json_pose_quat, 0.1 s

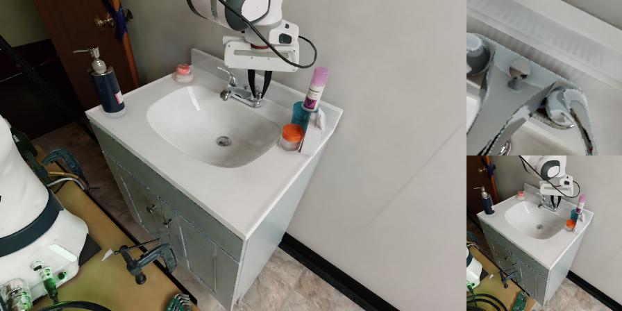R 612 -100 71, 12 -4 -99, 41 -91 8, 15. Camera 35 -402 453, 58 38 -72, 60 -80 5
{"arm": {"position": [0.612, -0.100, 0.071], "rotation": [0.030, 0.975, 0.212, 0.055], "gripper": 0.015}}

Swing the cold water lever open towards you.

{"arm": {"position": [0.603, -0.085, 0.070], "rotation": [0.014, 0.986, 0.164, 0.031], "gripper": 0.000}}
